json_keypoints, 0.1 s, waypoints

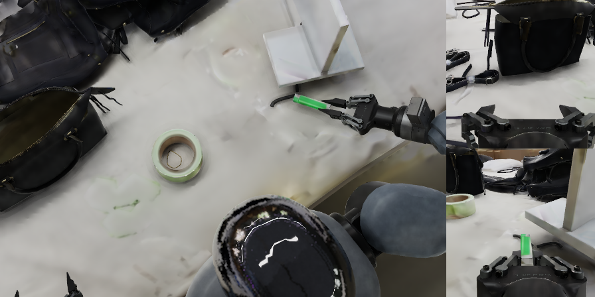R 279 -387 45, 77 50 -40, 54 -84 -1, 18. L 301 331 112, 79 -22 -57, -26 -96 1, 103. Camera 5 94 1455, 22 -16 -96, -58 -81 0
{"right": {"points": [187.0, -446.8, 92.5, 269.0, -370.9, 44.9, 289.5, -402.6, 44.5]}, "left": {"points": [206.2, 358.0, 180.2, 285.0, 271.8, 112.7, 317.3, 390.7, 111.0]}}

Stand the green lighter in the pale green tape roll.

{"right": {"points": [199.8, -396.2, 129.7, 279.6, -328.7, 69.9, 290.9, -345.2, 69.7]}}
